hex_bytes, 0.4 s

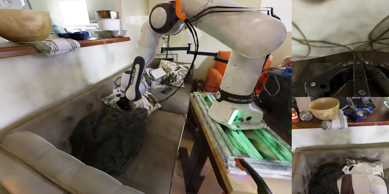R -183 559 747, -23 97 9, 89 25 -39, 0. Camera 681, 0 50 87, 100 0 0

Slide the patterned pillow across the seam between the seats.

B1C7FE825800800800FFD
